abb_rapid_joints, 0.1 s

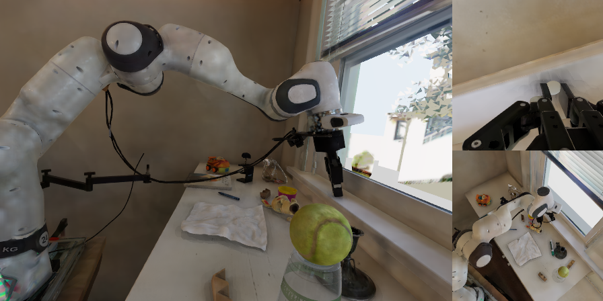R joints 12 36 -26 -76 9 124 25, 777 -125 89, 23 -17 -96, 59 81 0, 17. Camera 303 -588 253, 30 94 -14, 95 -29 9
MoveAbsJ [11.8,36.3,-26.2,-75.6,8.8,124.0,24.8], vmax, fine, tool0;
g_MoveTo 17.3;

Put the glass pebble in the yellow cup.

MoveAbsJ [11.8,36.2,-26.3,-75.2,8.9,122.8,25.2], vmax, fine, tool0;
g_MoveTo 0.0;
